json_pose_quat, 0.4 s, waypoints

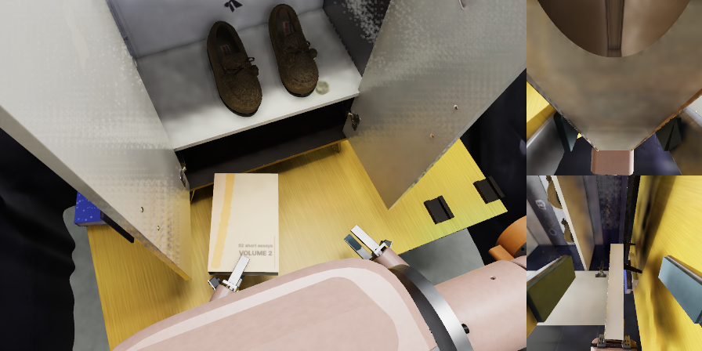R 215 -308 161, 93 38 0, 0 0 -100, 76. L 240 -23 162, 70 -71 -3, 3 -1 100, 43. Camera 55 -8 1108, 38 -14 -91, -33 -94 0
{"right": {"position": [0.215, -0.308, 0.161], "rotation": [0.585, -0.588, 0.395, -0.395], "gripper": 0.076}, "left": {"position": [0.240, -0.023, 0.162], "rotation": [0.649, 0.661, 0.277, 0.257], "gripper": 0.043}}

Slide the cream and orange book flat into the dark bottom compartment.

{"right": {"position": [0.175, -0.160, 0.164], "rotation": [0.569, -0.571, 0.418, -0.419], "gripper": 0.077}, "left": {"position": [0.241, -0.023, 0.162], "rotation": [0.649, 0.660, 0.274, 0.260], "gripper": 0.000}}
